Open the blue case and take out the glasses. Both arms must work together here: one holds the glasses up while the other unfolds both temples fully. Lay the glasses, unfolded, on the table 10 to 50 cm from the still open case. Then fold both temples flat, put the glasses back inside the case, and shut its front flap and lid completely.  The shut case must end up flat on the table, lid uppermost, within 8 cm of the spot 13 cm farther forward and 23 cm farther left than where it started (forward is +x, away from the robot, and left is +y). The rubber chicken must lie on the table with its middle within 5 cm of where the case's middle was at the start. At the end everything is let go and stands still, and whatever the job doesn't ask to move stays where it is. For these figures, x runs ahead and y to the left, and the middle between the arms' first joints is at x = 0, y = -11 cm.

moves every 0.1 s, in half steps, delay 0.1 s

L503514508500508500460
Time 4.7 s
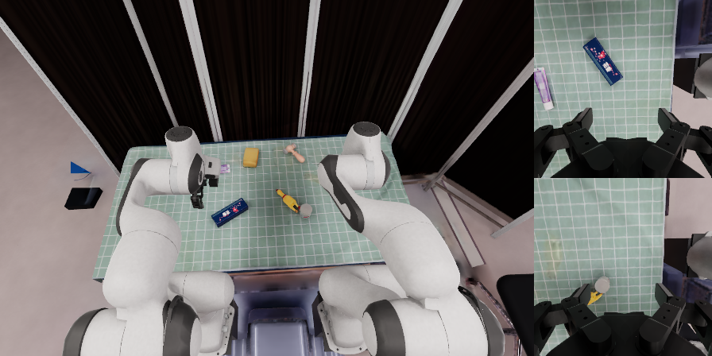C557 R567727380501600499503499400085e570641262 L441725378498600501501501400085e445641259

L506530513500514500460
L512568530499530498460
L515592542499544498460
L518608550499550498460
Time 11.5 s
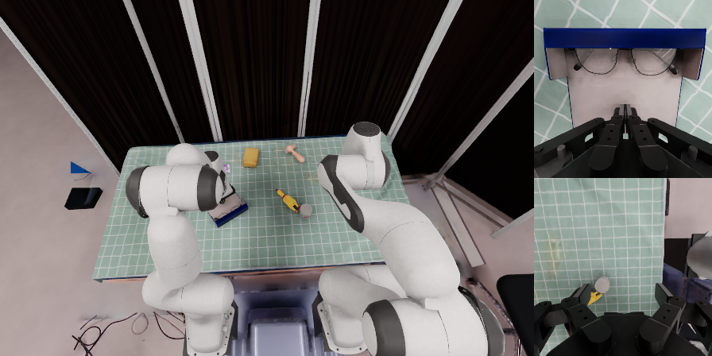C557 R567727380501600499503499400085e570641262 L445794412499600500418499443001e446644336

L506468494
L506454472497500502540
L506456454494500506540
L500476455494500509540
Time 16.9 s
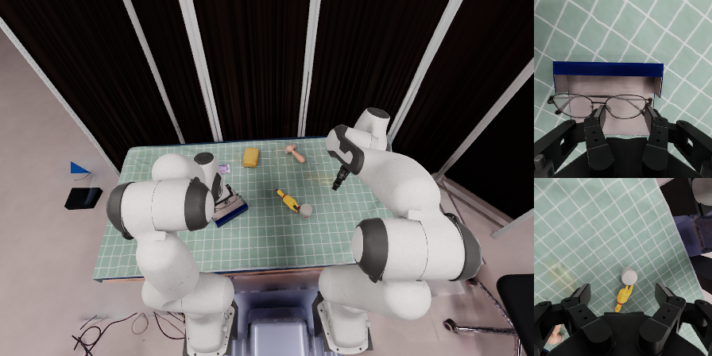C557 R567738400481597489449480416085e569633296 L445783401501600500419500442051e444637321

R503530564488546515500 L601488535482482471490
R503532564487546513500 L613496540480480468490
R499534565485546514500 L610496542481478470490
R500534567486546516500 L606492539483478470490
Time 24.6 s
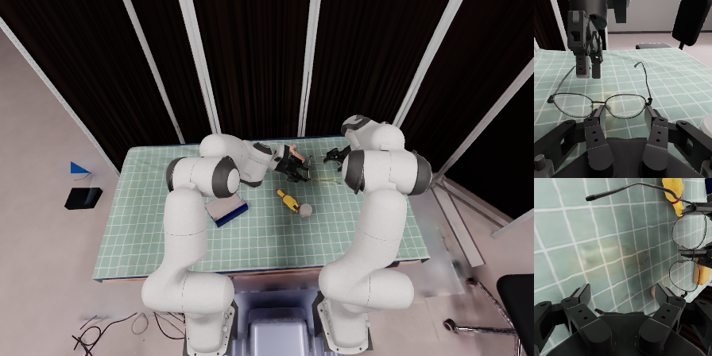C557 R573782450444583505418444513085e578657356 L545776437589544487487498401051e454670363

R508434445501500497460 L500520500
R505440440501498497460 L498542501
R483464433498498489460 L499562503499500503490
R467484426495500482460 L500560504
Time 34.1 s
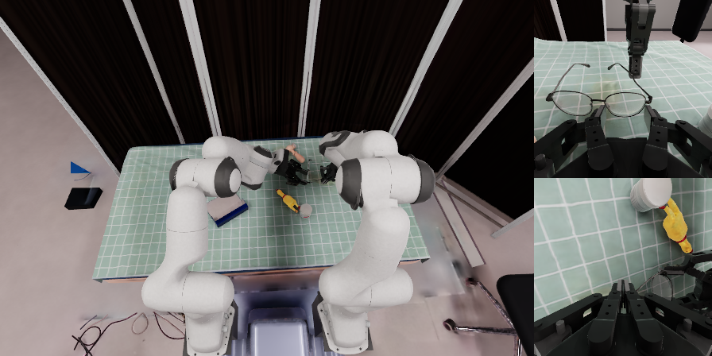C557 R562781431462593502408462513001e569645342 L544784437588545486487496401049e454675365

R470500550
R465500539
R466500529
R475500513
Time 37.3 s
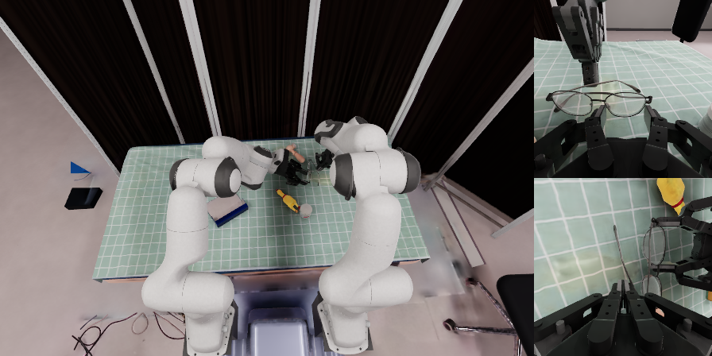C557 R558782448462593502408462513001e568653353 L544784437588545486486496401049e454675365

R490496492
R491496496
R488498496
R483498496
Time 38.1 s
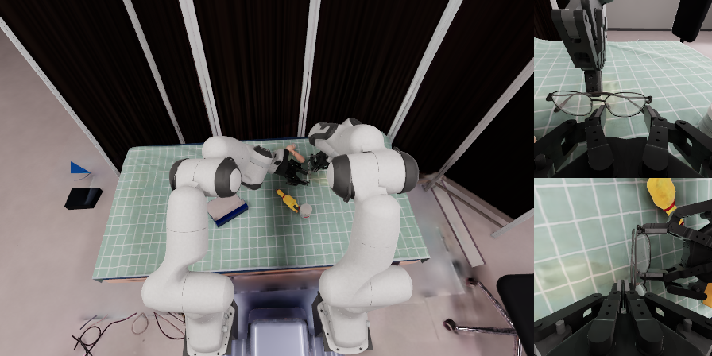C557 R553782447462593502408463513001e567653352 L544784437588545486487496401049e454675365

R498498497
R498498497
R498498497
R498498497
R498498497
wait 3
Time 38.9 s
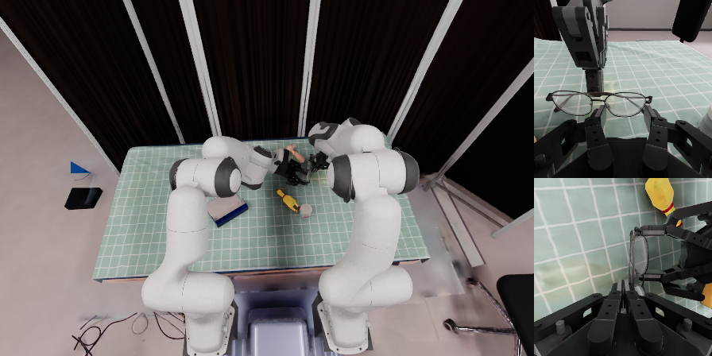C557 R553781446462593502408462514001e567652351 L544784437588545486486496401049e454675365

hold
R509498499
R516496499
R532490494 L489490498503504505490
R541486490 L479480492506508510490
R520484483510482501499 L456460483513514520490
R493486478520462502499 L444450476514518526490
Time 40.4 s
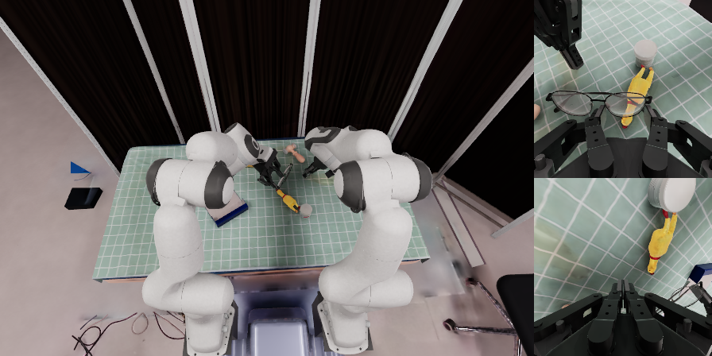C557 R539774434453588504434468432001e568644340 L508773424553582480453510412049e452650343

R451486472528448506499 L388512458515520528490
R451486472528448506499 L389514459517520530490
R450488473528446506499 L389514457517520530490
R450488470529446508499 L391514456517520530490
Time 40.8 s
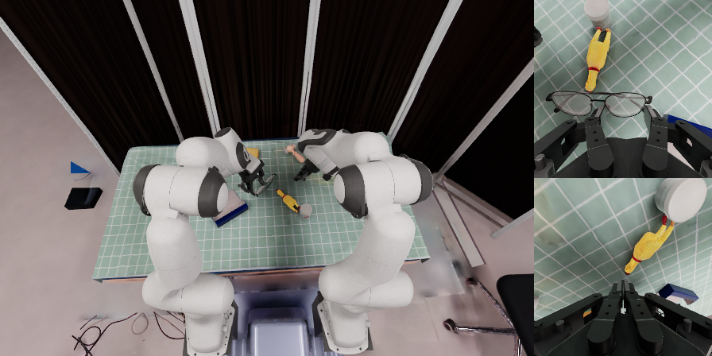C557 R528772428448585502468482407001e567642337 L485776416533593484438509422049e450643334

R450488470528448506499 L388514458515520528490
R451486472528448506499 L389514459518520529490
R451488472528448506499 L393512459517520527490
R448488471528448506499 L396512460517518527490
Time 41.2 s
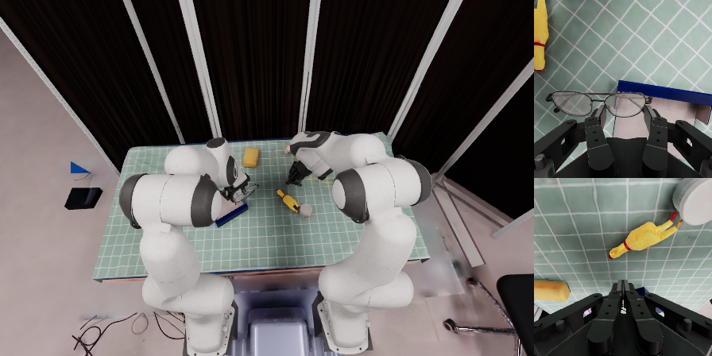C557 R518770421444583497508502400001e565641334 L463779408512599493426504433049e447639325

R453488471528450506499 L412508466512514523490
R451486472525450506499 L425508475510512520490
R460488478522458505499 L453504482506508513490
R470494483517466504499 L469502489505504508490
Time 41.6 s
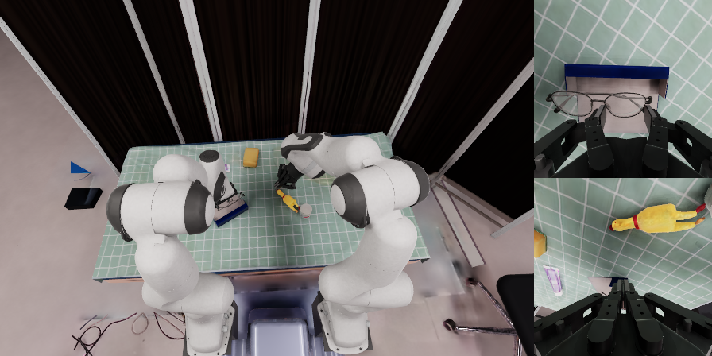C557 R507767415442581492543522412001e563640332 L447780402497600501419498441049e445636319

R482496490511478502499 L487500494
R490496495507486500499 L495500496
R496498500504494500499
R498498501
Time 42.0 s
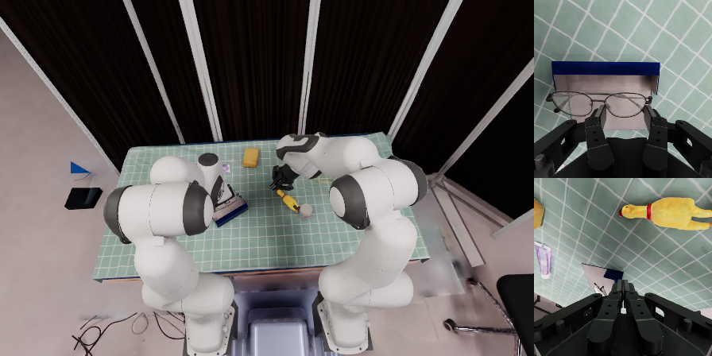C557 R503766413443581490555529421001e563640332 L444781401495600503418497442049e444636318

hold
hold
hold
hold
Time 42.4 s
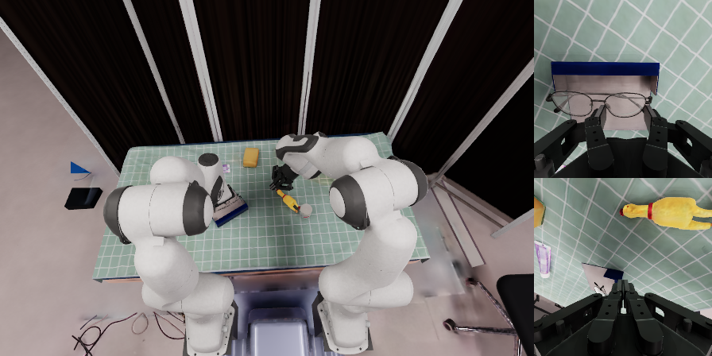C557 R503766413443581490555529422001e563640332 L444781401495600503418497442049e444636318

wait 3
L502518499
L502536496
L502546496
L503542501
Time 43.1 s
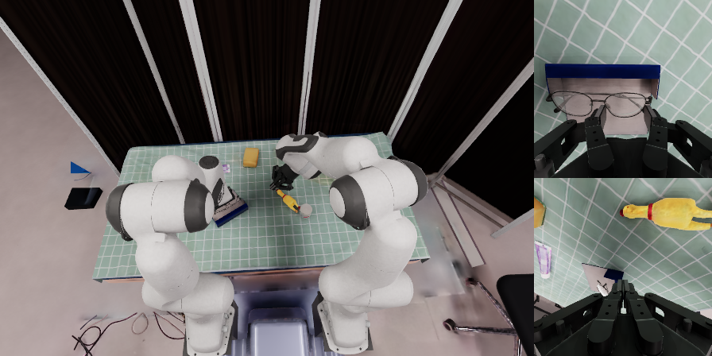C557 R503766413443581490555529422001e562640332 L444785400494600503418497442049e444637321

L501532502
L503534501
L503524501
L507510496
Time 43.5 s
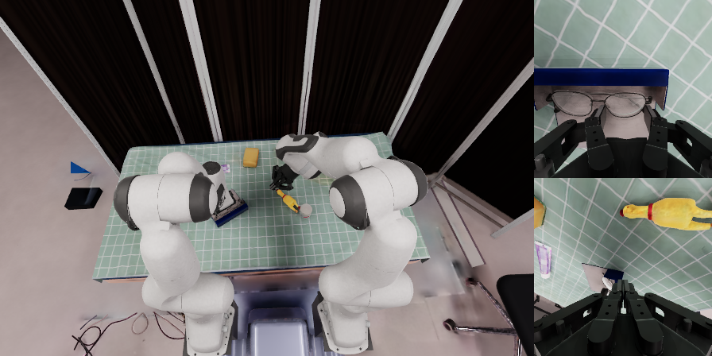C557 R503766413443581490555529422001e562640332 L445792399495600503418497442049e445640327

L510500489
L509500487
L509502487
L506502491
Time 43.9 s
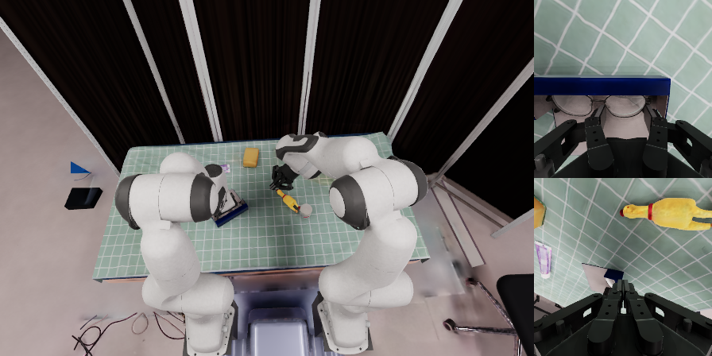C557 R503766413443581490555529422001e562640332 L446792397495600503418497442049e445640328

L510502486
L508500490
L507504493
L507508496
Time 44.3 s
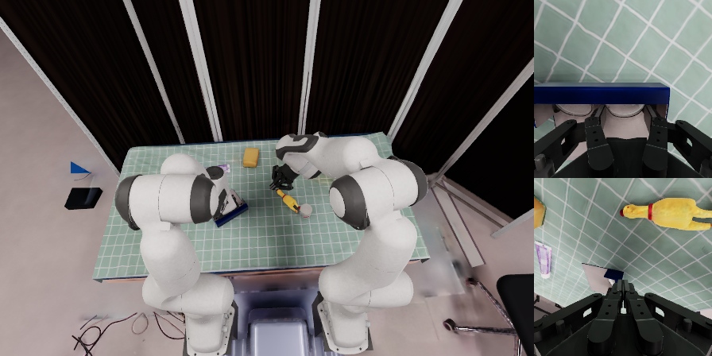C557 R503766413443581490555529422001e562640332 L448793395495600503418497442049e446639327

L505508497
L503504501
L498500501
hold
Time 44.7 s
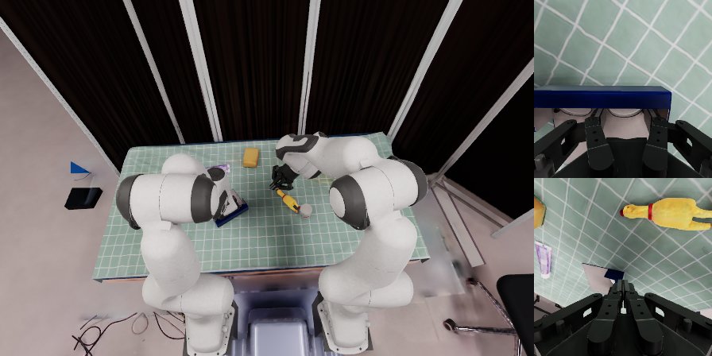C557 R503766413443581490555529422001e562640332 L448794395495600503418497442049e446640327

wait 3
L501502502498500501514
L501502502498500501506
L501502502500500500506
hold
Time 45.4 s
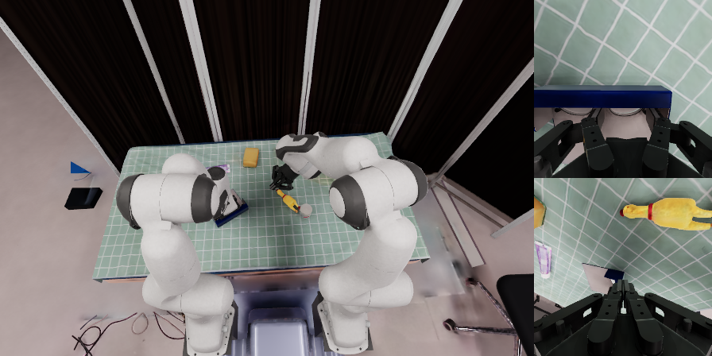C557 R503766413443581490555529422001e562640332 L448794395494600502418496442055e446640328

L500490500
L500478500
L499454506
L497442507
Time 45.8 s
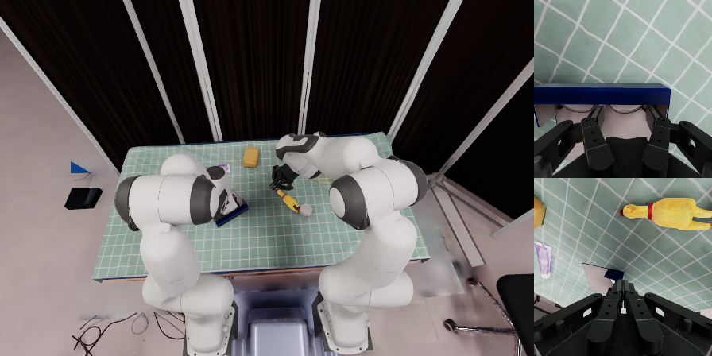C557 R503766413443581490555529422001e562640332 L448792395494600503418497442055e446639326

L485456533499500498460
L478480559498500497460
R476510492 L470504583495500496460
R450518482 L471512589494502494460
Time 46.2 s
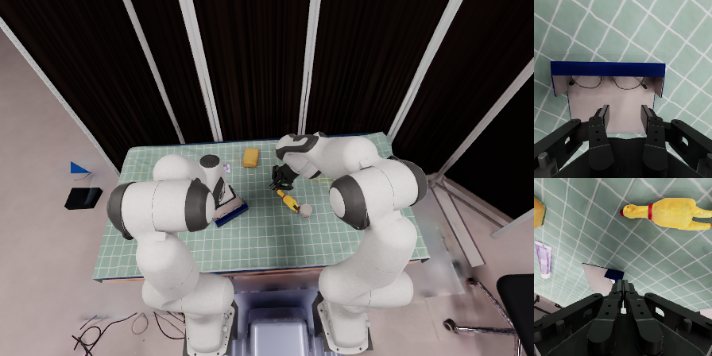C557 R503766413443581490555529422001e562640332 L444784404495600503419498442038e444638323

R423530473 L471508589496502493467
R419532469 L470508588497500492476
R420532471 L480520565497500495486
R421530472 L491532546498500497495
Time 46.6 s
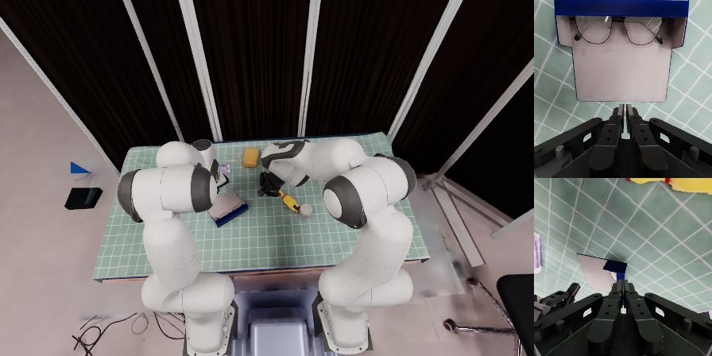C557 R488772407443581489555528422001e558642335 L438786421499600500418499443003e443644336

R423530476 L502540518
R429530479 L503536508
R444528483 L502524499
R454526487 L504514502
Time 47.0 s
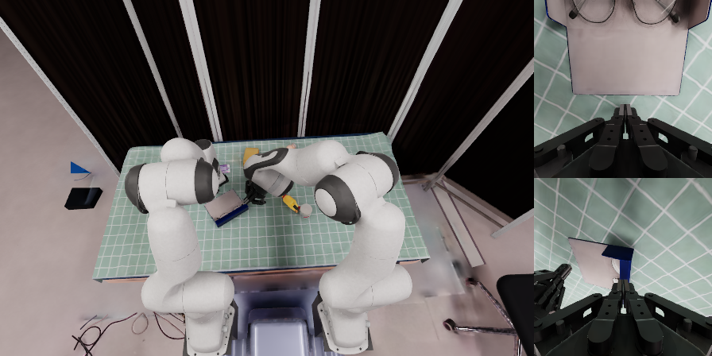C557 R473778401443582489555528422001e553645340 L437793425499600499418499442001e443649343

R463520490 L504504502
R469516492 L504502502
R481510496
R489508498
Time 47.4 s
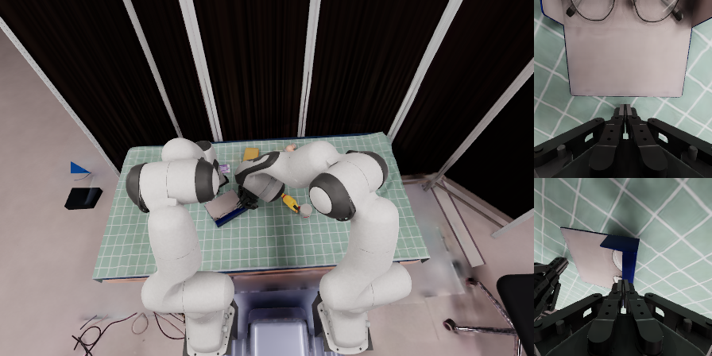C557 R466781399443582489555529422001e550648343 L437794425499600500418499442001e443649344

R496504500
R496502500
hold
hold
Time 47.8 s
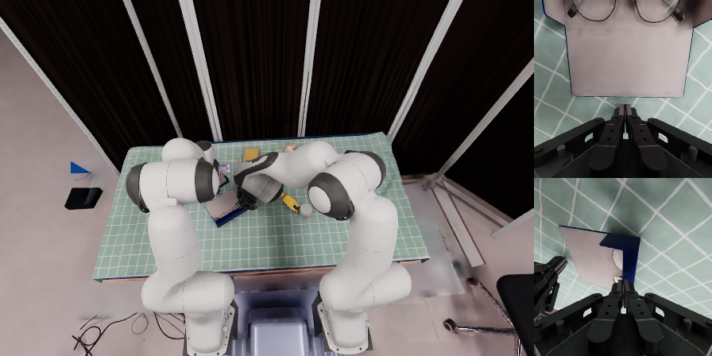C557 R465782399443581490555529422001e550649344 L437794425500600500418500442001e443649344

hold
hold
L501504497
L504508495500502500499
L504510495
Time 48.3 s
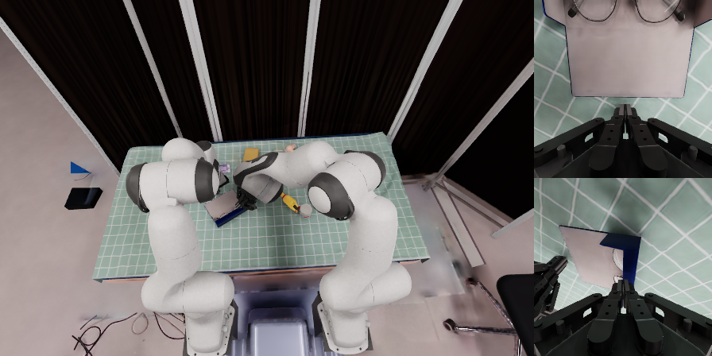C557 R465782399443581490555529422001e550649344 L437795425500600500418500443001e443650344

L502508496
L499504498
L497506499
L500500500
hold
L500498500
L501496497
hold
R502508499 L501498497
R502516499
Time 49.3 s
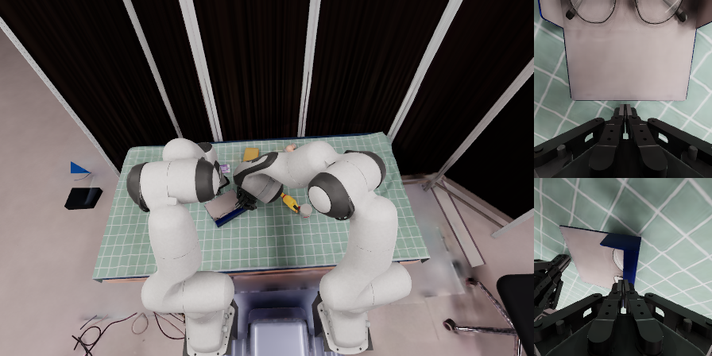C557 R465782399443581490555529422001e550649344 L438796424500600500418500443001e443650345

R502520499
R500514500
R498508501 L500500500
R500508500
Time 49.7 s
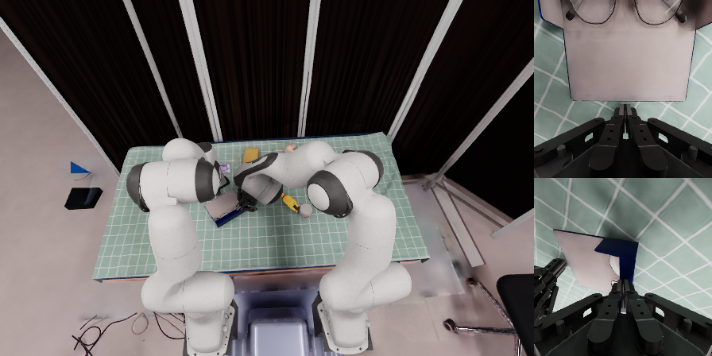C557 R465786399443581490555529422001e549651346 L438796424500600500418500443001e443650345

R500512500 L502502499
R500516500 L502502496
R500514500 L502500496
R500514500 L502500496
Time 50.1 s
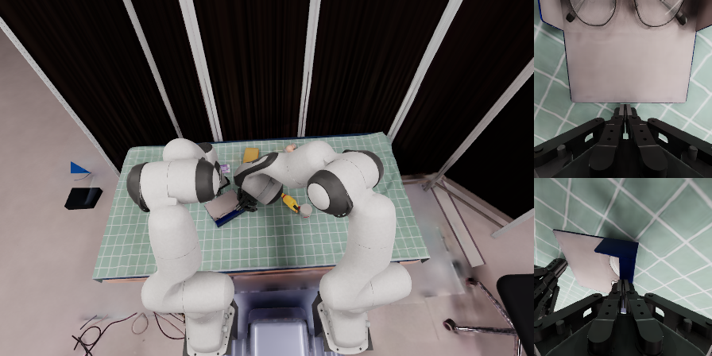C557 R465786399442581490555529422001e550651347 L438796424500600500418500443001e443650345

R500514500 L503500493
R500514500 L505500490
R500514500 L505496490
R500514500 L505494490496500498499
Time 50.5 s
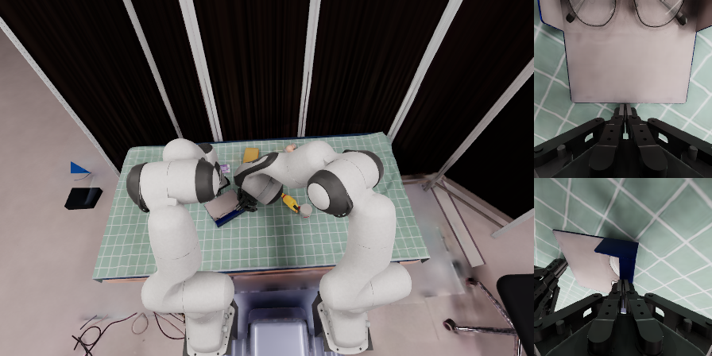C557 R465786399442581490555529422001e550651347 L438796424500600501418500443001e443649344

R500514500 L505488490490500495499
R500514500 L507482488486500492499
R500514500 L509478487485500491499
R500514500 L509480485486500490499
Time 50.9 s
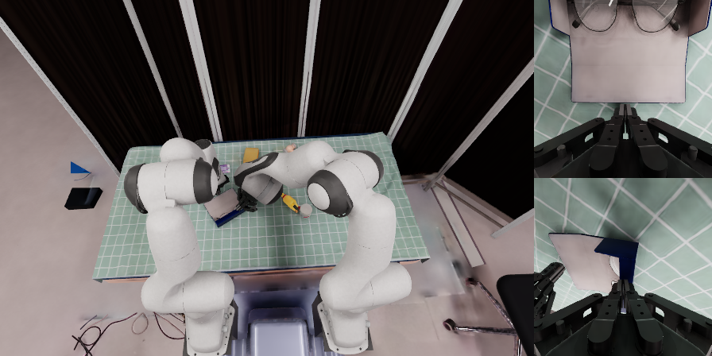C557 R465786399442581490555529422001e550651347 L438793423502600497418500443001e442649343

R500514500 L511482484485500488499
R500514500 L513482483484502489499
R500514500 L513482480484502489499
R500514500 L515484479484500489499
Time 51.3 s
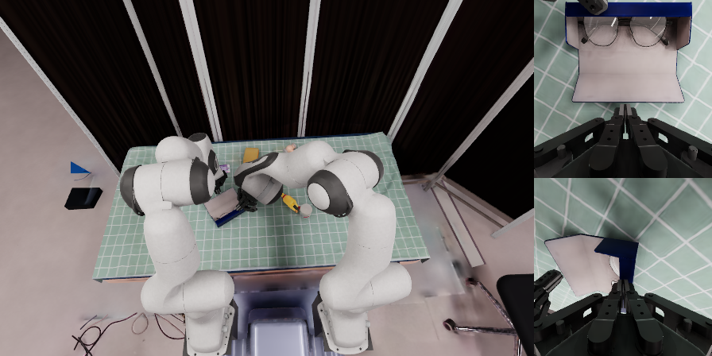C557 R465786399442581490555529422001e550651347 L440788421509599487418500443001e441647341

R500514500 L515486479490500492499
R500514500 L515486479
R500514500 L515488476
R500514500 L517490475
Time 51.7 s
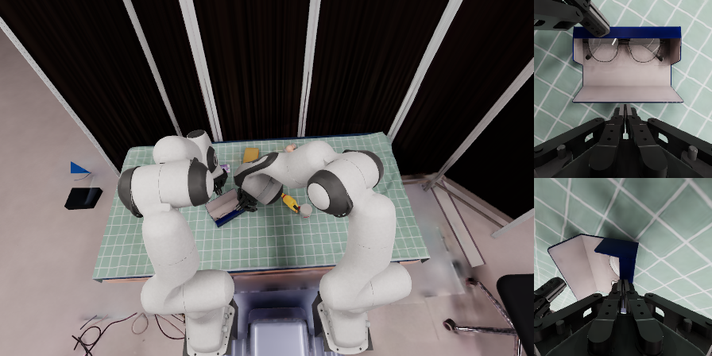C557 R465786399442581490555529422001e550651347 L443785417512597481417499444001e440646339

R500514500 L516494480
R500514500 L516494480
R500514500 L512496485
R500514500 L506496491
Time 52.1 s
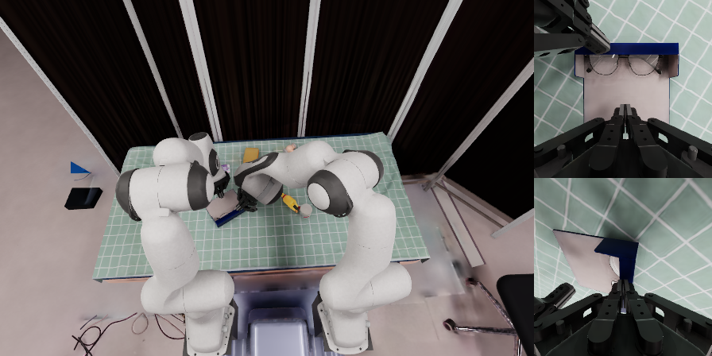C557 R465786399442581490555529422001e550651347 L445783413512597481417499444001e441644336

R500514500 L501492502503498501499
R500514500 L497486507
R500514500 L493492512507500503499
R500514500 L490502514505502504499
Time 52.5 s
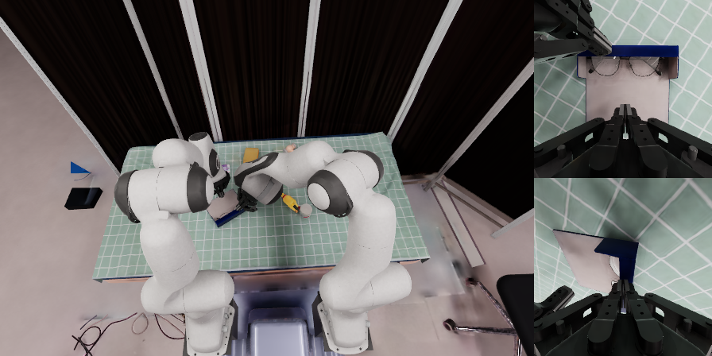C557 R465786399442581490555529422001e550651347 L446782413512598483418500443001e442643334

R500514500 L490510511505500504499
R500514500 L498512504
R500514500 L500512500
R500514500 L501516497
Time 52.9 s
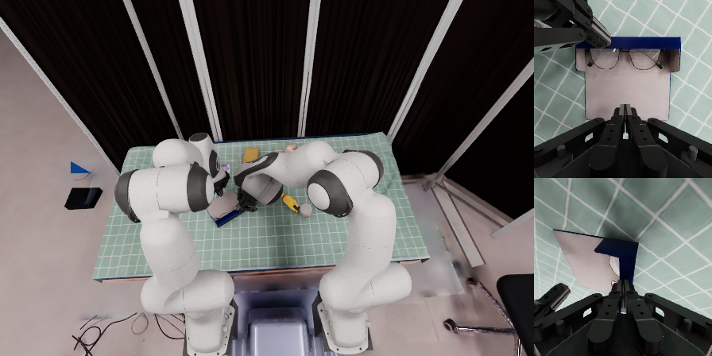C557 R465786399442581490555529422001e550651347 L444783415510598486418500443001e442643335

R500514500 L498516501
R500514500 L499510503
R500514500 L499504503
R500514500
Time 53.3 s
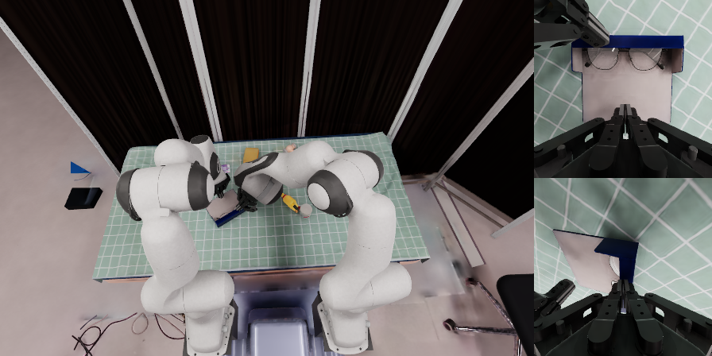C557 R465786399442581490555529422001e550651347 L444785414510598485418500443001e442644336

R500514500
R500514500
R500514500
R500514500
R500514500
R500514500
R500514500
R500514500 L485506521509500506499
R500514500 L470512543517500513499
R500514500 L465520549521500515499
R500514500 L471524540519500514499
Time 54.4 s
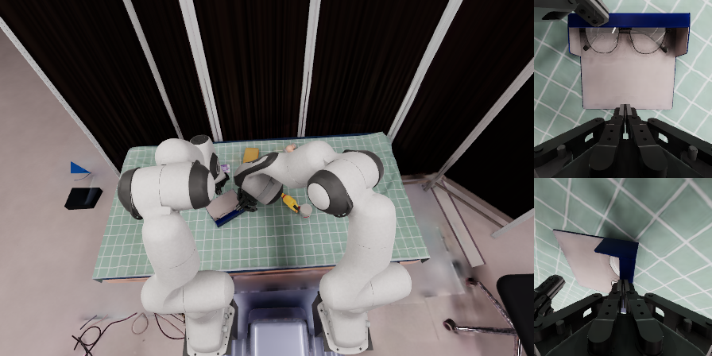C557 R465786399442581490555529422001e550651347 L441787420505600493418500443001e442645338

R500514500 L483532525511500510499
R500514500 L494542509
R500514500 L499530503
R500514500 L499508506
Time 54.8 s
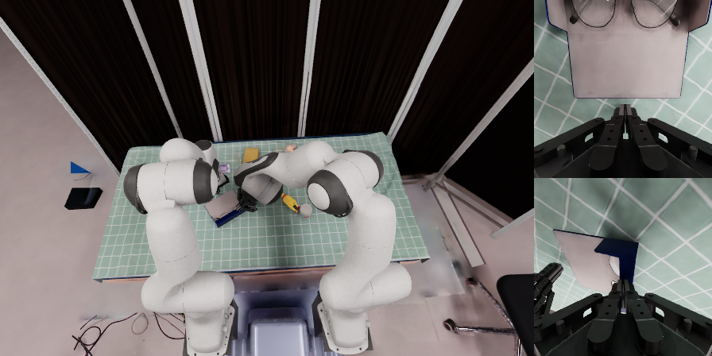C557 R465786399442581490555529422001e550651347 L438794424500600499418499443001e442648343

R500514500 L498492501
R500514500 L501494497
R500514500
R500514500
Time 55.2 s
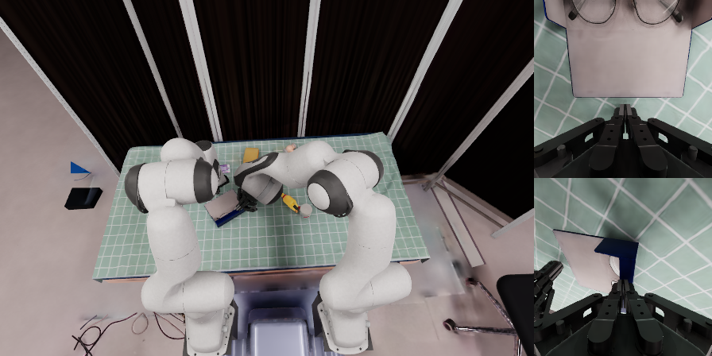C557 R465786399442581490555529422001e550651347 L437794425500600500418499443001e442649344

R500514500
R500514500
R500514500
R500514500
R500514500 L501504497
R500514500 L502510496
R500514500 L502510496
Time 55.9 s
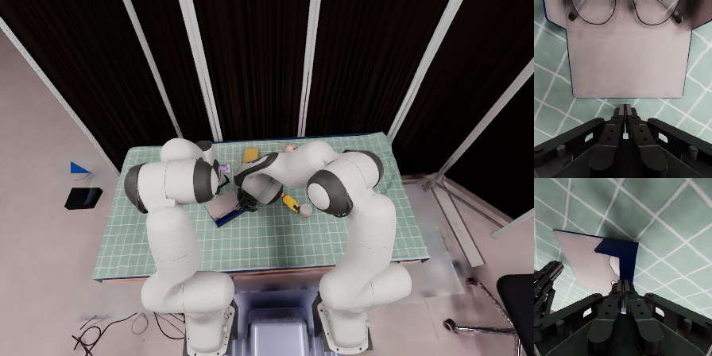C557 R465786399442581490555529422001e550651347 L438794424500600500418499443001e442649344

R500514500 L501510502
R500514500 L499508503
R500514500 L499508503
R500514500 L499510503
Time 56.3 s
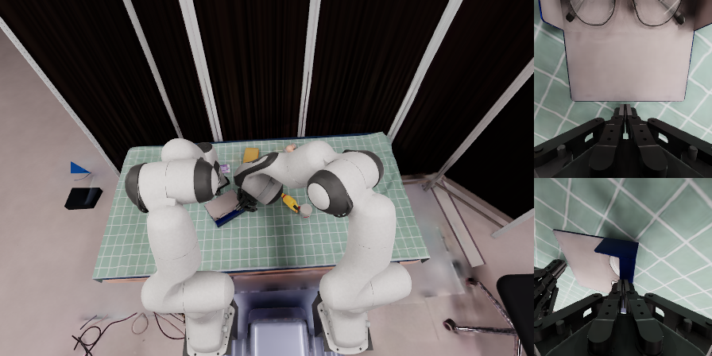C557 R465786399442581490555529422001e550651347 L438795424500600500418499443001e442649344

R500514500 L499510503
R500514500 L499506503
R500514500 L500500500
R500514500
R500514500
R500514500
R500514500
R500514500 L502502499
R500514500
R500514500 L502504499
R500514500 L503504498
R500514500 L505504497
R500514500 L506504494
R500514500 L507504493
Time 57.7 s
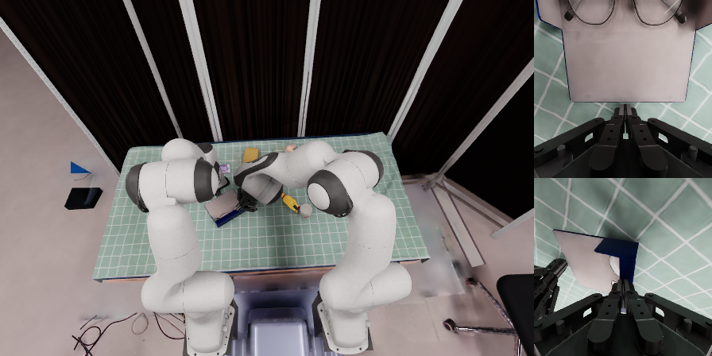C557 R465786399442581490555529422001e550651347 L438796424499600500418500443001e442650344

R500514500 L507504493
R500514500 L506504494
R500514500 L506504494
R500514500 L506504494
R500514500 L506504494
R500514500 L506504494
R500514500 L506504494
R500514500 L506504494
R500514500 L506504494
R500514500 L507502493
R500514500 L509502492
R500514500 L508502490
R500514500 L508502490
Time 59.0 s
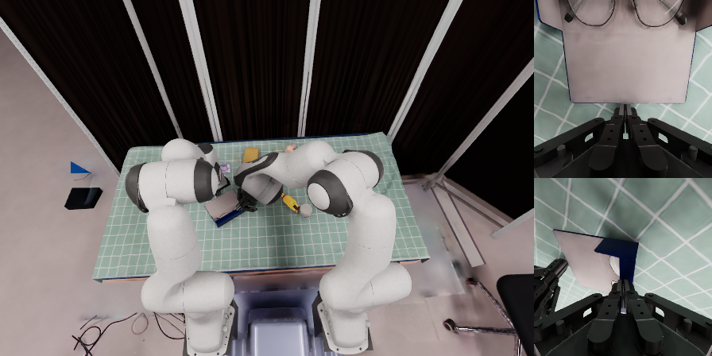C557 R465786399442581490555529422001e550651347 L438796424499600501418500443001e442650344

R500514500 L508502490
R500514500 L508502490
R500514500 L508502490
R500514500 L508504490
R500514500 L508504490
R500514500 L508504490
R500514500 L508504490
R500514500 L508500490496500498499
R500514500 L508494490495500496499
R500514500 L508488490491500494499
R500514500 L508486490488500493499
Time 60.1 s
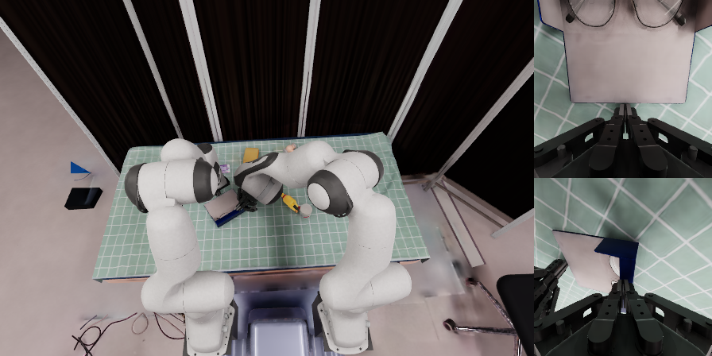C557 R465786399442581490555529422001e550651347 L438796424500600501418500443001e442649344

R500514500 L510484489486500492499
R500514500 L510484489487500491499
R500514500 L512480485486500490499
R500514500 L514480484485500488499
